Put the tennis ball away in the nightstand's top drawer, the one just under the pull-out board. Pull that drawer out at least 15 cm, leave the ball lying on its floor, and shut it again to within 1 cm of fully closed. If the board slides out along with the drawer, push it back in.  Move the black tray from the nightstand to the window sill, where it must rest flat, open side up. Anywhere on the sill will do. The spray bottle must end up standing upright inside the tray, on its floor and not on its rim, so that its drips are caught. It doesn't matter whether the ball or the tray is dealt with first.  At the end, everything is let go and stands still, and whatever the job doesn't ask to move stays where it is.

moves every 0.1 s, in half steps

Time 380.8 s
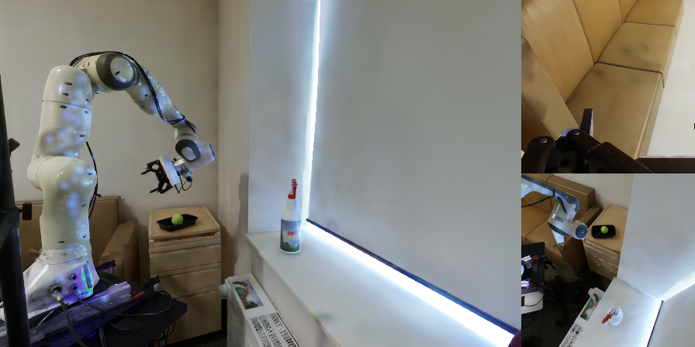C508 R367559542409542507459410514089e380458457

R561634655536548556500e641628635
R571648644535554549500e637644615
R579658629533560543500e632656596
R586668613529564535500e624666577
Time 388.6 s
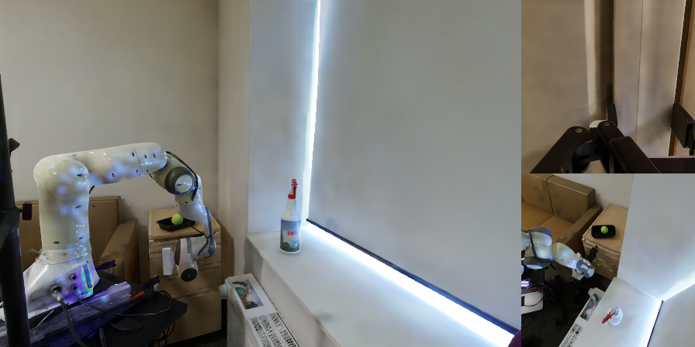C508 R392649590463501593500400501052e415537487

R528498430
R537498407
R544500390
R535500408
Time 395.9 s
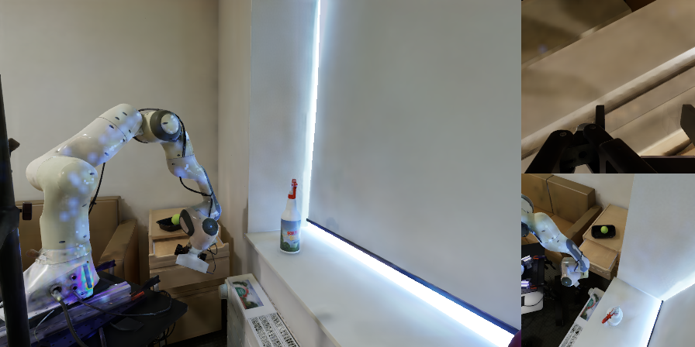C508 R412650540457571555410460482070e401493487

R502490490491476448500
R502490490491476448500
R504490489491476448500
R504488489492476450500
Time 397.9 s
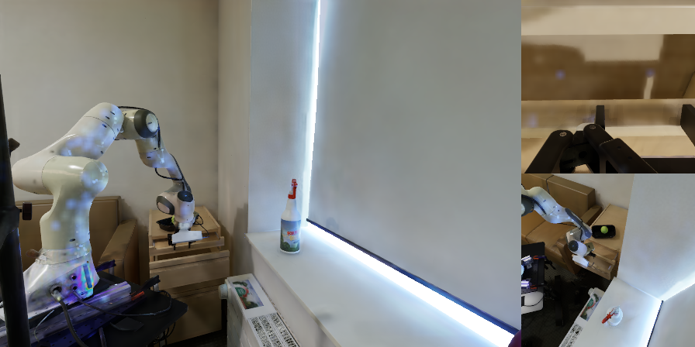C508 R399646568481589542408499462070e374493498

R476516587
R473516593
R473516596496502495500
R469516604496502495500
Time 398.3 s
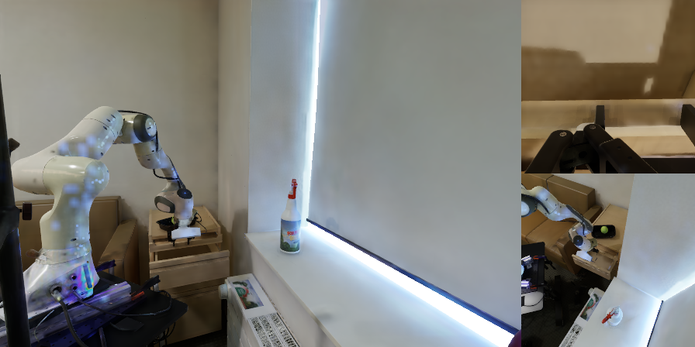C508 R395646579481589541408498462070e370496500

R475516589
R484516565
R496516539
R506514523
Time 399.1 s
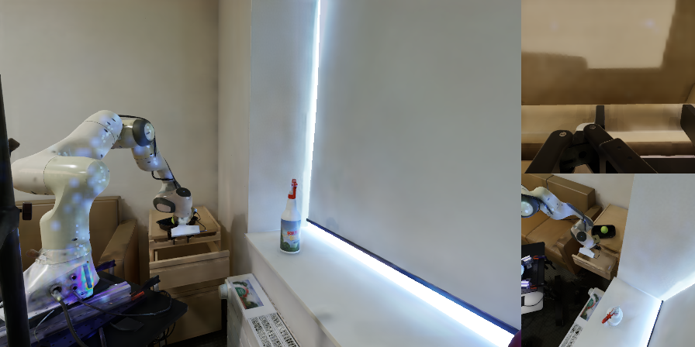C508 R394647586483590540407500462070e368500502

R526430447
R516392450
R502360465
R490344472
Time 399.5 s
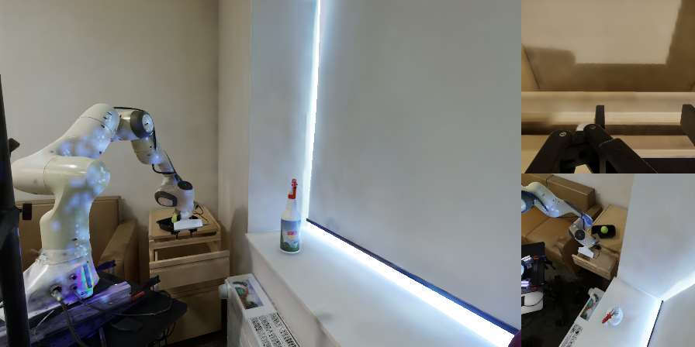C508 R398636584485590541407502463070e368492498

R484382472
R479428465
R479472463497498505500
R485498463495498504500
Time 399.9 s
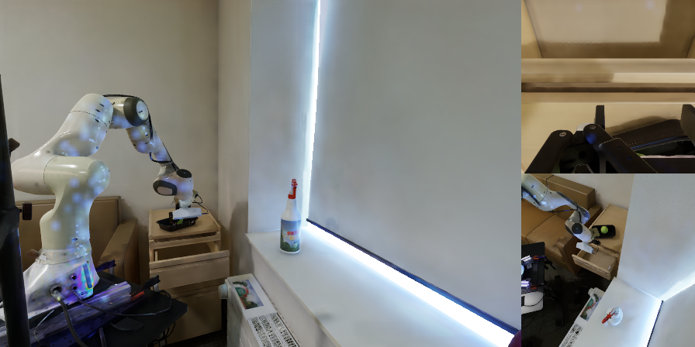C508 R397624583485589542407502463070e367482492

R488504471495498504500
R491500476
R494496484
R495492491
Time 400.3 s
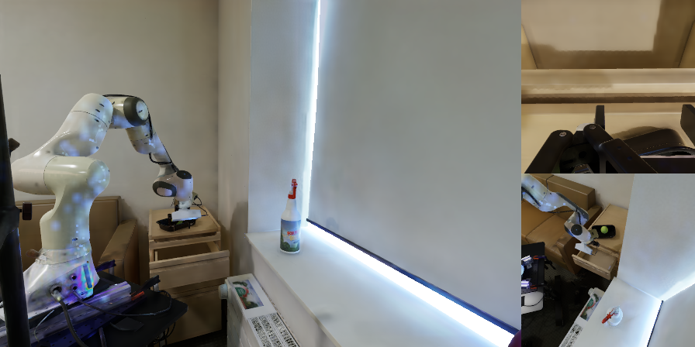C508 R397625580484590541407500462070e367482492

R496488495
R496490498
R497492500
hold
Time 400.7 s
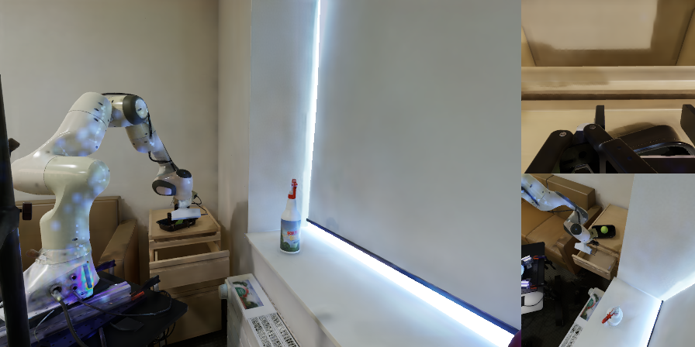C508 R396623580483590541407500462070e367481491

hold
R503504500
R503504500
R501504502
R501504502
R501504502
R501504502
R501504502
R501504502
R497500515e497506505
R488488549501496502500e491514511
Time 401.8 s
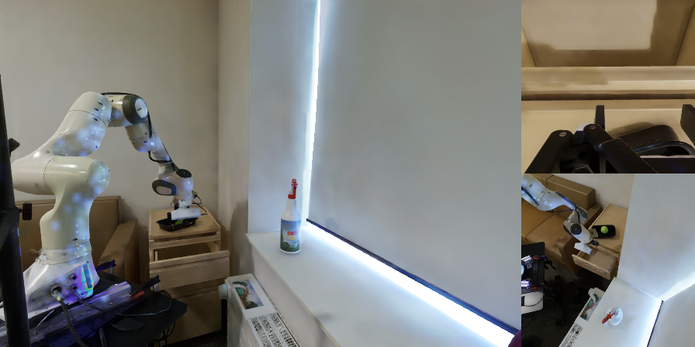C508 R396623580483590540408499462070e366480491

R473470596503492503500e480524519
R456454641504488502500e469536528
R442444665502484499500e460548536
R432446669499482496500e456558542
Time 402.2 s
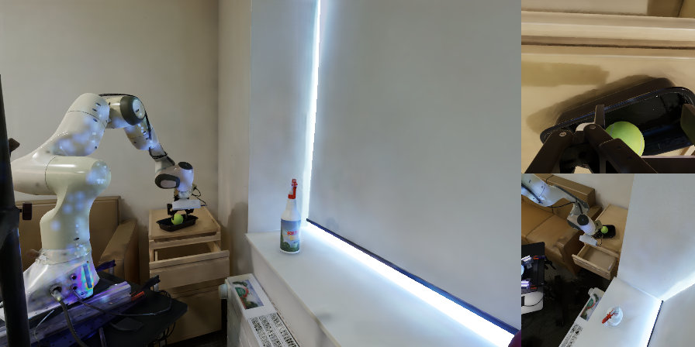C508 R388614596478589539410497456070e363482493

R432452653496484493500e455562543
R442466627495486491500e461560538
R463482593498490491500e472552532
R486498558499494493500e486540524
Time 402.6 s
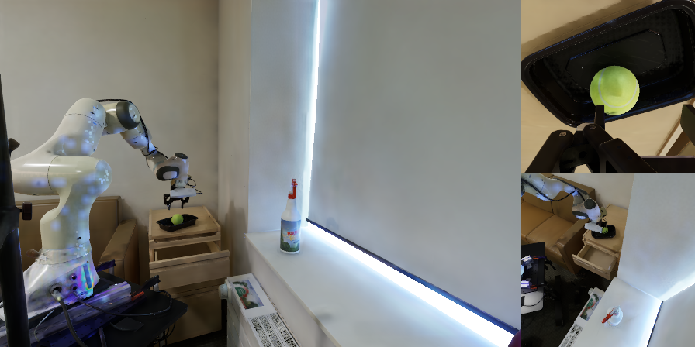C508 R378607613478591535414499450070e357487496

R504508533
R511510519
R510506515
R506504516
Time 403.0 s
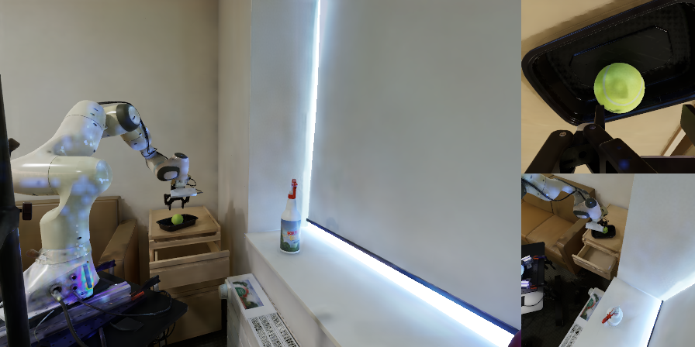C508 R378607614480592534414500449070e356489497

R503502516
R502504512
R502504506
hold
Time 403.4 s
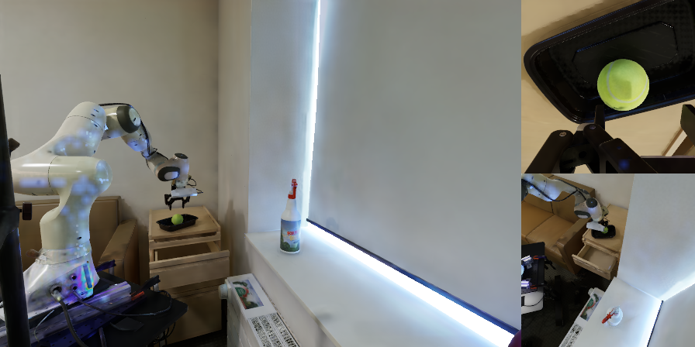C508 R379608616480592535414501449070e356491498

hold
hold
R499496498
R497496500
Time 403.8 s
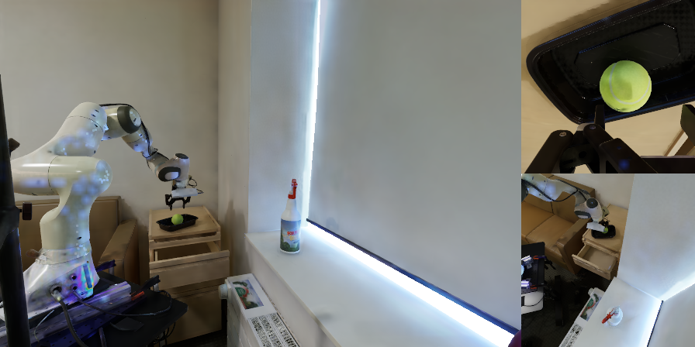C508 R379608616480592535414501449070e357491498

R496498498
R496498498
R496498498
R496498498
R496498498
R497498497
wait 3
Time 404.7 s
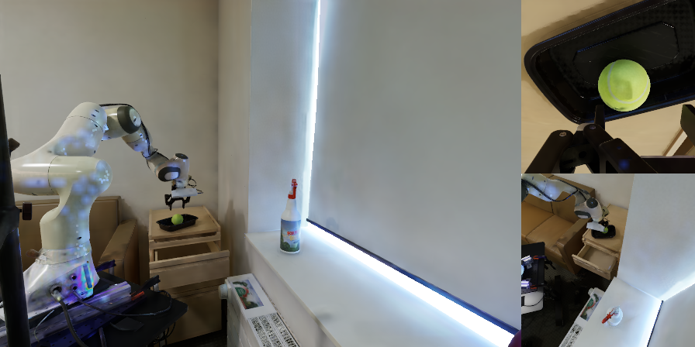C508 R379608616480592535414500449070e357491498

R498524510500502500519
R494552521500502500519
R493576532500502500518
R497578537
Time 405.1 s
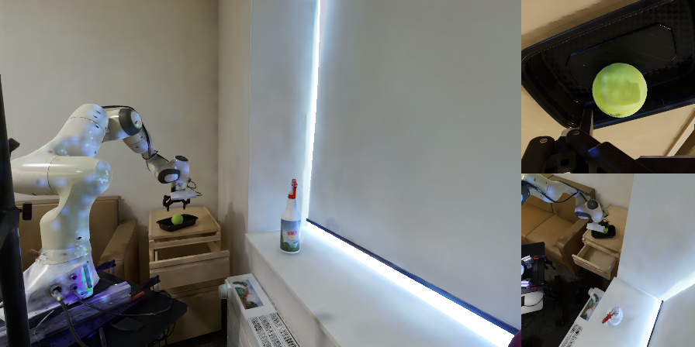C508 R377613617478592534414498449089e357494500

R501580541
R502570543
R502560543506502498500
R501550541506504498500
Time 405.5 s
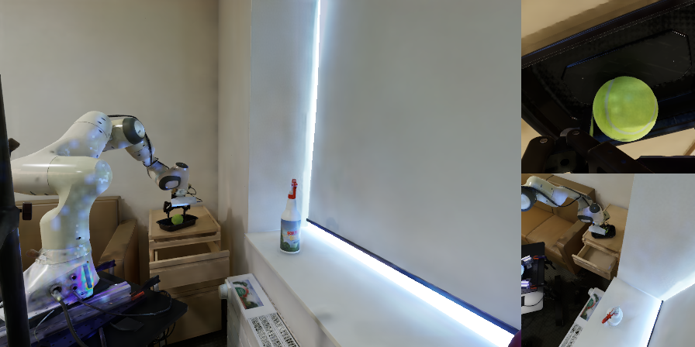C508 R376622620478592533414498449089e358502503

R502542537506504498500
R501536533506504498500
R502532530
R502532527
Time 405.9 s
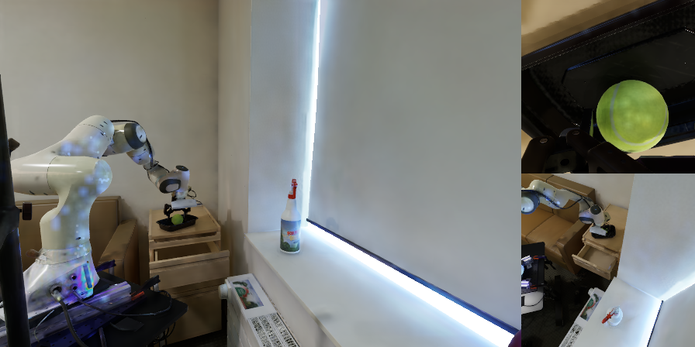C508 R376626622479592533414498449089e358506505

R502530527
R501532526
R502528524
R502522522
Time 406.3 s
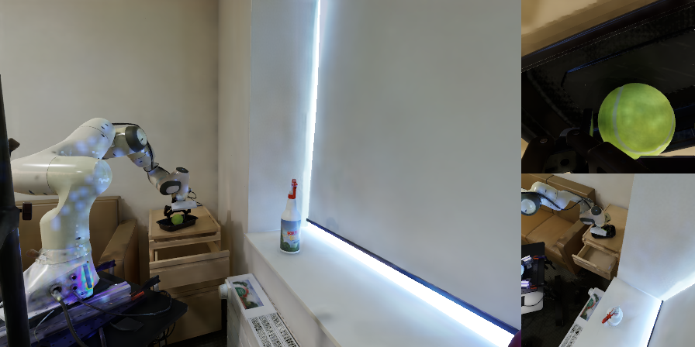C508 R376628623479592533414498449089e358509506

R503518519
R501514517
R502512514
R502512514
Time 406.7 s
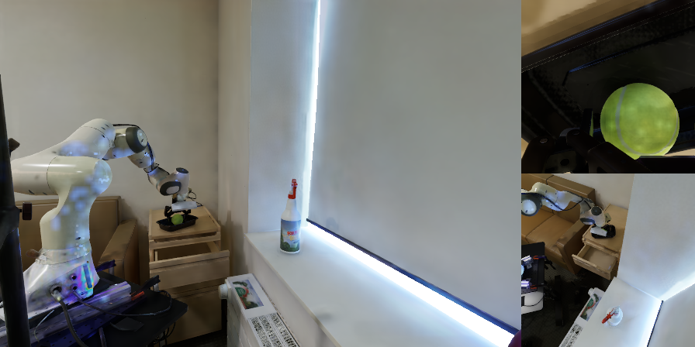C508 R376629624479592534414499450089e358510506

R500512513
R499510511
R498506507
hold
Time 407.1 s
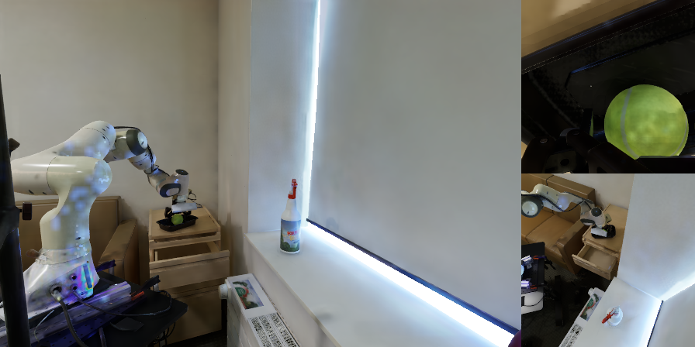C508 R376630625480591535413500451089e358512506

hold
R499496498
R500496497
R500496497
R499498496
R499498496
R499498496
R501498494
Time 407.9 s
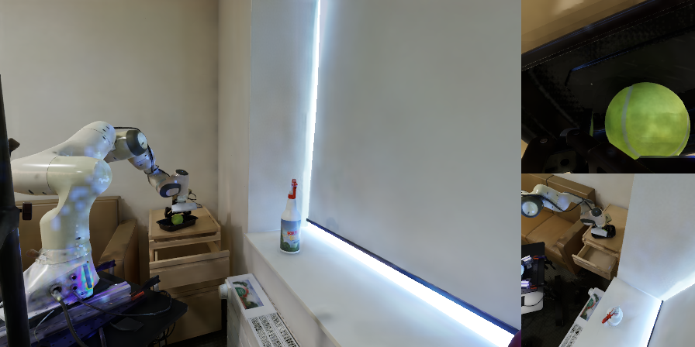C508 R376630626480591536413500451089e358513507

R501498494
R502498496497500500460
R502498496497500500460
R501498494497500500460
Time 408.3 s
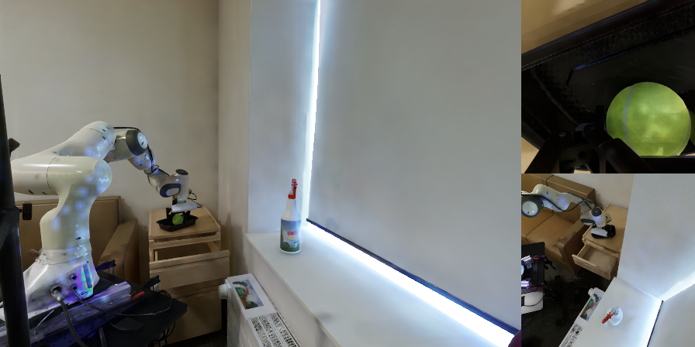C508 R376630626480591536413501450068e358513507

R499498496498500501460
R498500494498500501460
R499500496498500501460
R499500496498500501460
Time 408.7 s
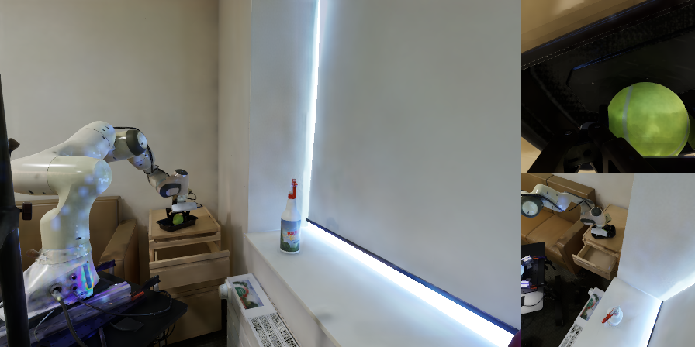C508 R376630626480591536413501450065e358513507

R499500496
R499500496
R499500496
hold
R504456486
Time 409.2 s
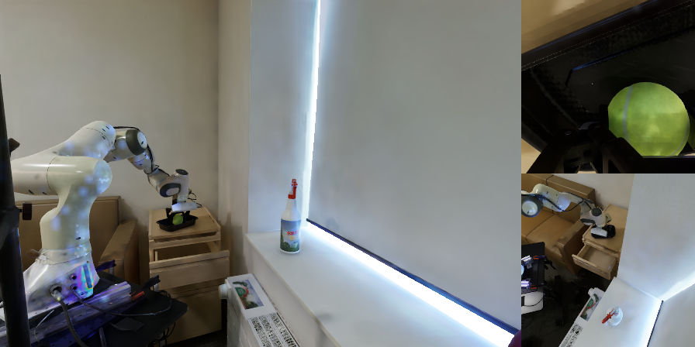C508 R376630625480591535413500450065e358511506

R509412477
R518390453497504500490
R522384432493506498490
R527418410489510496490
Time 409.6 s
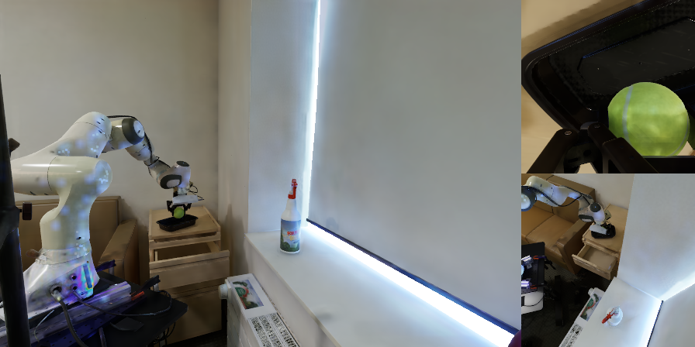C508 R380617621480592535412500452065e357501503

R529456398485512494490
R531486396481514493490
R534504397481514490490
R536506402481516490490
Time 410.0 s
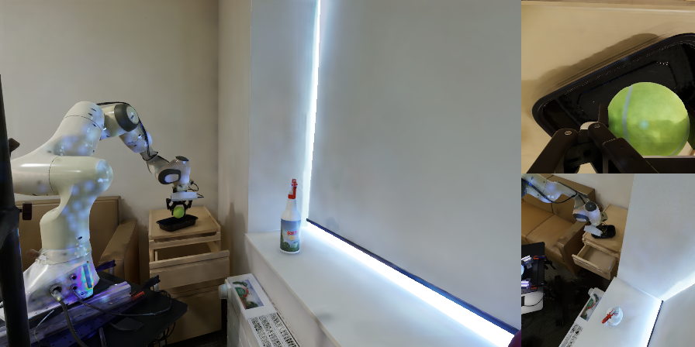C508 R384614605484595528409497459065e355489497

R537504407483516488490
R527496439488512489490
R528492440488510489490
R531492438488512489490
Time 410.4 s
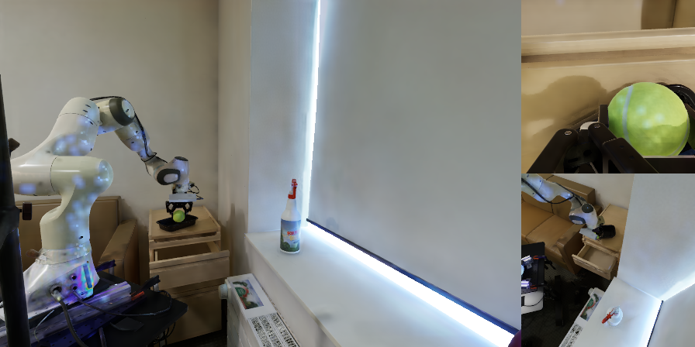C508 R389615593488597521406496466065e353485494

R537494425487514487490
R529494444491510489490
R528498443491510489490
R529502442491510489490
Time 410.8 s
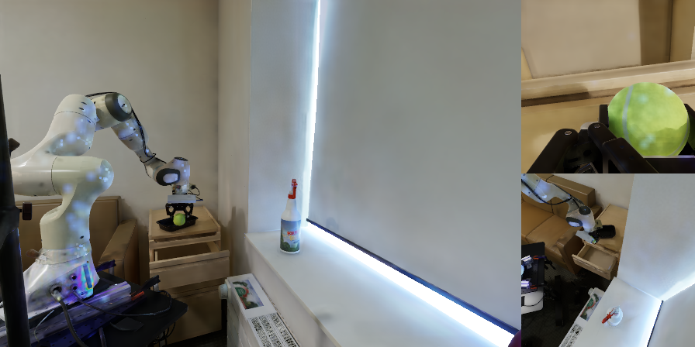C508 R393617582491598515404495473065e352482492

R534506443490510488490
R535520442490510488490
R533534446490510488490
R527530464493506488490
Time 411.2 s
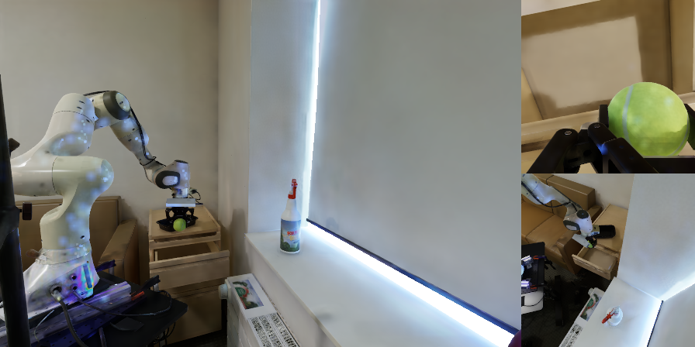C508 R397621571493599509402495480065e351481491

R525546477495504488490
R525562489497504487490
R523566499498502488490
R519584510501502489490
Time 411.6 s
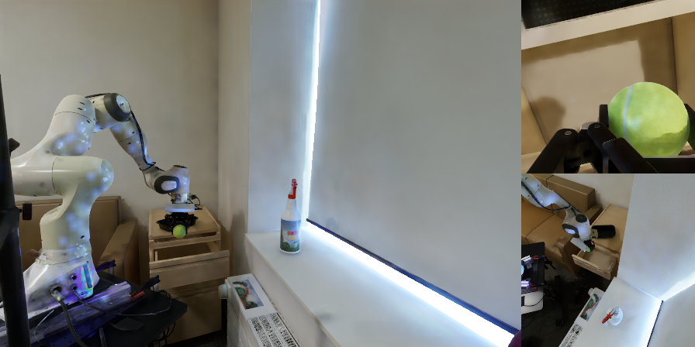C508 R398628564496600505402497482065e351483493

R517596520504502492490
R516604528505500493490
R518610534506498495490
R519612539506496495490
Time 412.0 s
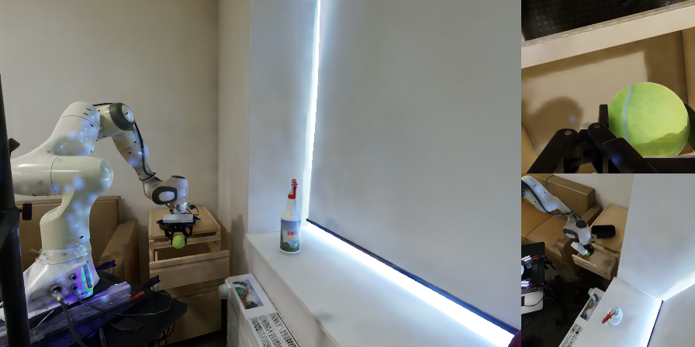C508 R398641562497600504401498484065e351491498

R519614541507496496490
R516586541507496496490
R516586541507496496490
R513590541507496496490
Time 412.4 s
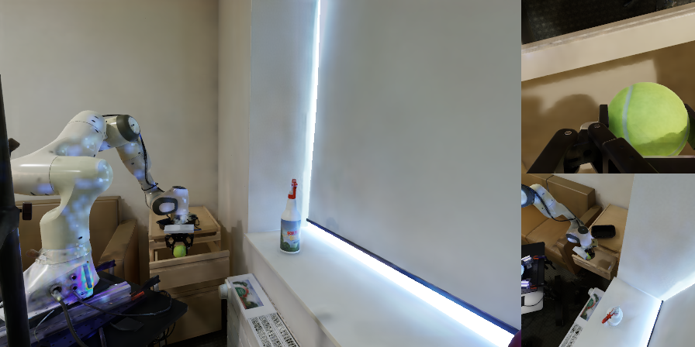C508 R399654562498600503401498484065e353501503

R511594541509496498490
R511582538509496498490
R514578535507496496490
R514570535507496496490
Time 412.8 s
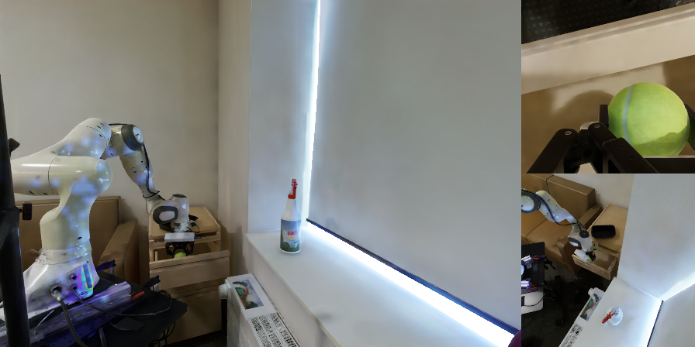C508 R399664563498600503401499484065e355509506

R511562535509496498490
R508556535509498498490
R508550532507498499490
R508544532507498499490
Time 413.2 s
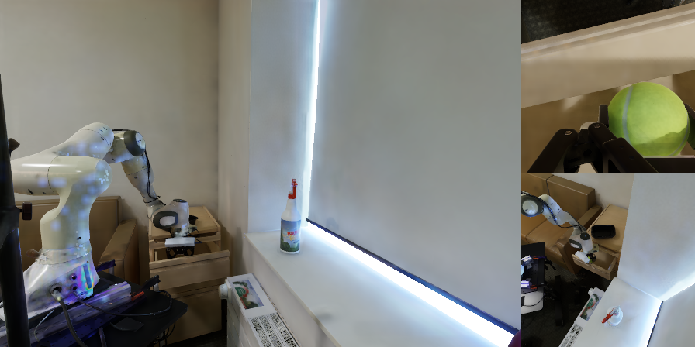C508 R399670563498600503401499484065e356515507

R508540532509498498490
R507538530509498498490
R507538530509498498490
R507538528507498499490
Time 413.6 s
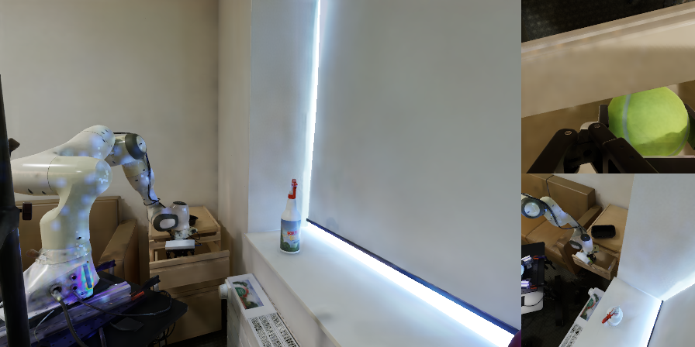C508 R399673564498600503401499484065e356518507

R507532528507498499490
R507526528507498499490
R507522528507498499490
R505518527507498499490
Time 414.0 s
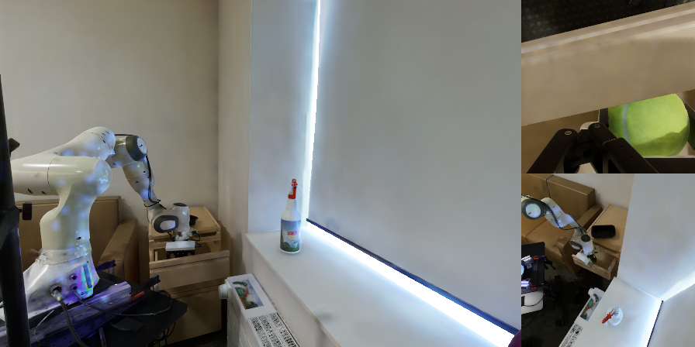C508 R400674564499600503401499483065e357519508

R505516527507498499490
R506516526507498499490
R505516522507498499490
R506514513
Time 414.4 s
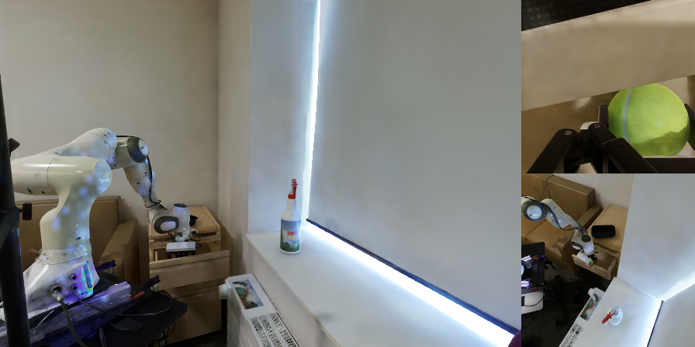C508 R400676567499600506401500483065e358521508

R504510507
R501506502
R502506499
R500506497
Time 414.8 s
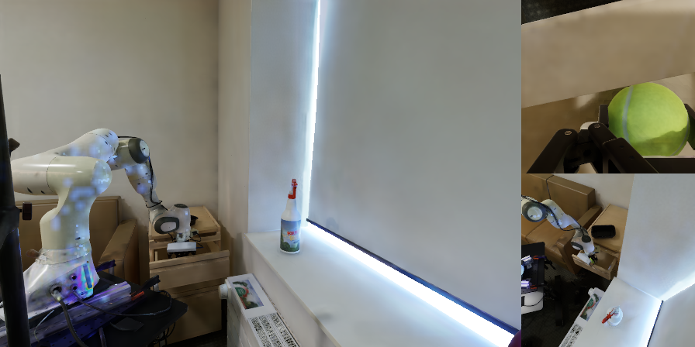C508 R400676567498600507401500483065e359521508

R500506497
R500506497
R500506497
R500504497
R500504497
R500504497
R500504497
R500504497499500498525
R500504497499500498525
R500504497499500498525
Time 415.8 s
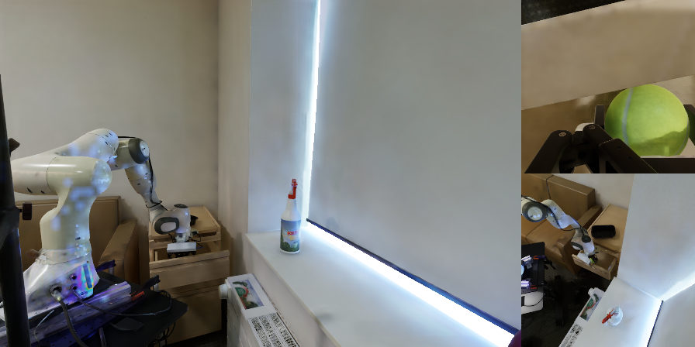C508 R400677567499600507402500483078e359522508

R500504497499500498518
R498496501500500500505
R497488505
R497486505
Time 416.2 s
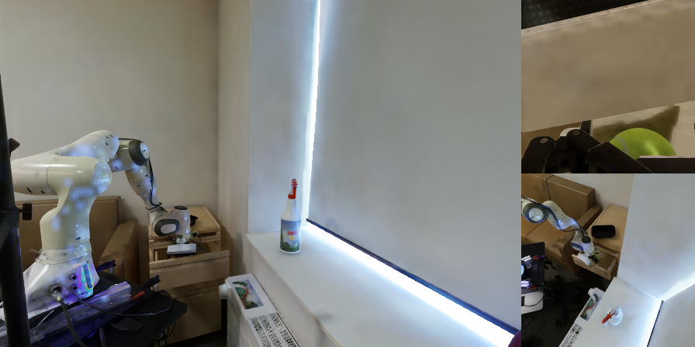C508 R401678567499600507402500482089e359523508

R497486503
R496488498
R496488495
R496490495
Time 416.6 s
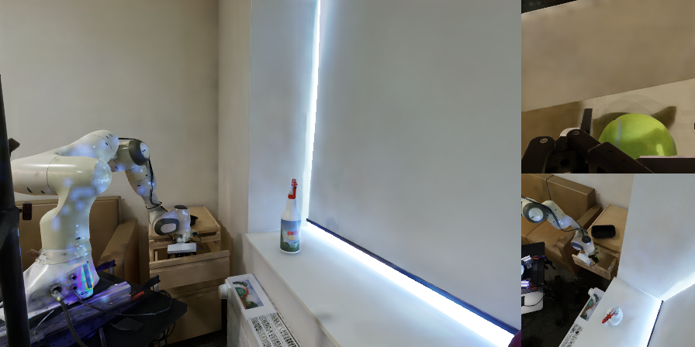C508 R401677568499600508402501482089e359523508

R496492493
R498448488
R500404484
R500362484
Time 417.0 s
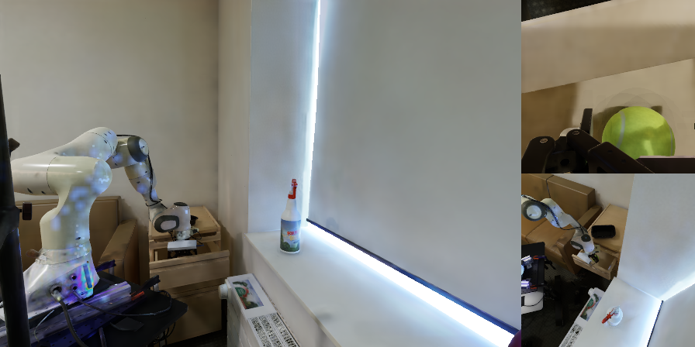C508 R402671568500600508402501483089e358517507

R496338483
R496342464
R502358446494498502500
R514404420493498501500
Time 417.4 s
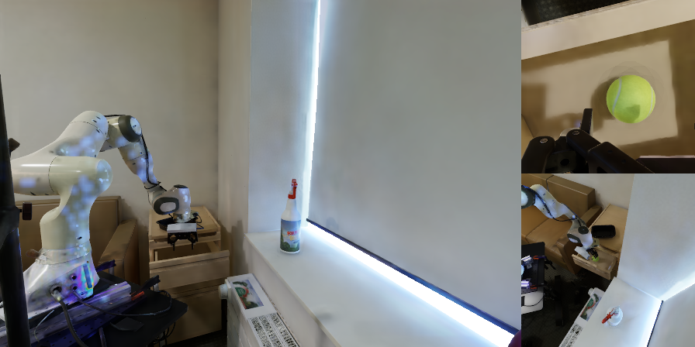C508 R402649566499600510401501484089e355499502

R524444404493496501500
R529472403493494501500
R537490404494494499500
R542494410
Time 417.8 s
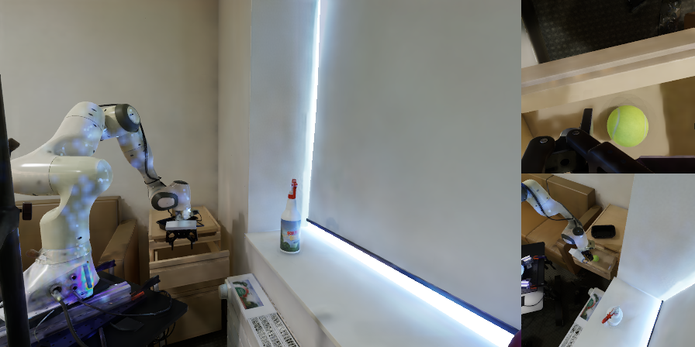C508 R406644551499600506401500484089e356490498

R543494414
R532494442
R526510450507490502500
R524528457508482501500
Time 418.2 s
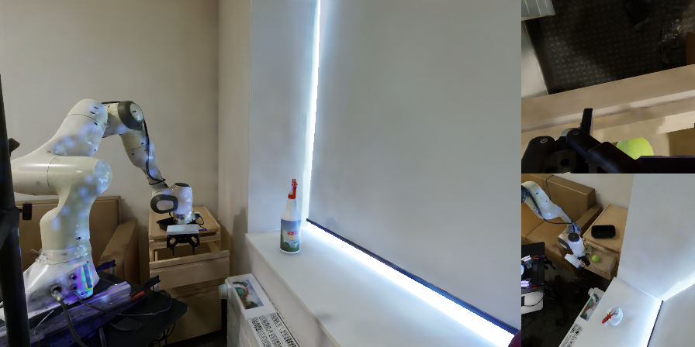C508 R410645540499600505402500482089e361487496

R518528472507482502500
R515548487507476502500
R512568508508470501500
R511570517507470499500
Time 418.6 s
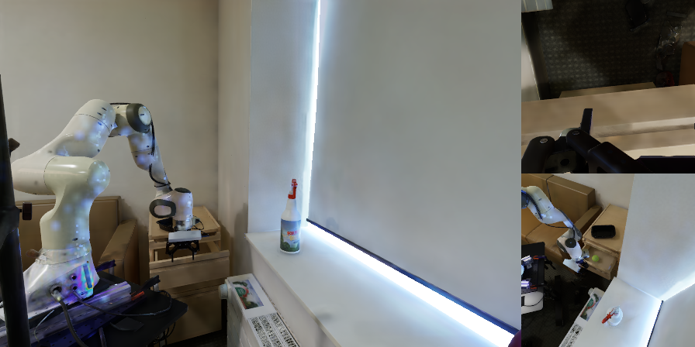C508 R411650535496600508405499470089e369489496

R507564533507478499500
R505554550507486499500
R498538564510492499500
R496526571510496499500
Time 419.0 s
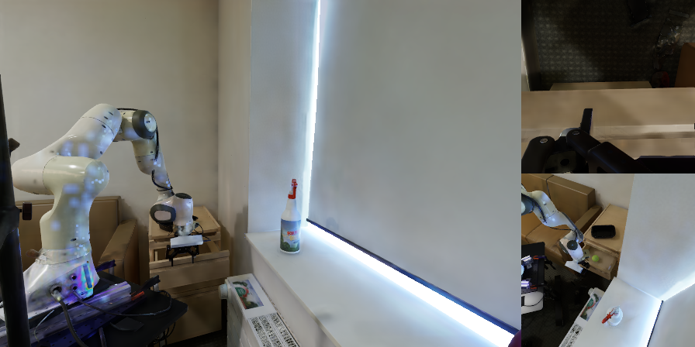C508 R409655538494599510407498463089e372493499

R493520579514498501500
R491518586515498503500
R486518595518498503500
R482518609521500506500
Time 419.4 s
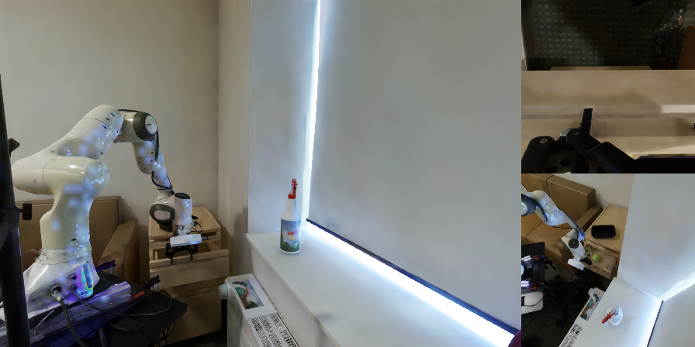C508 R406655547493599515407499462089e372495499

R475518623525500508500
R482518606521500506500
R482516609522500508500
R480516610524502506500
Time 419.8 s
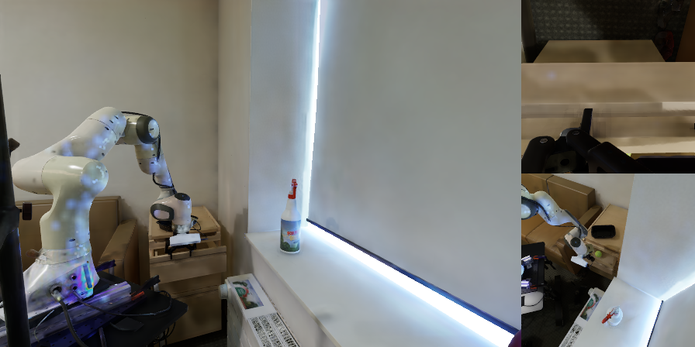C508 R401656558489597524408499462089e374497500

R476516619525502508500
R484516602521502506500
R482514606522502508500
R480514610524502506500
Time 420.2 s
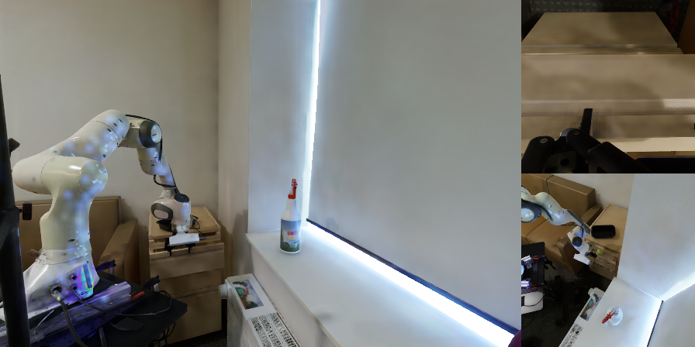C508 R396656569486594532408499462089e375500501

R481514612524502506500
R484514602518502506500
R489514590514502504500
R493514579510502502500
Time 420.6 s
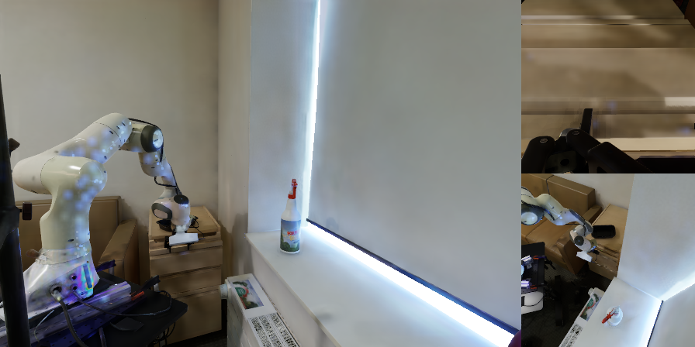C508 R392656579484591538408499462089e376504502

R496514573507502502500
R495514569
R492514569
R495514559
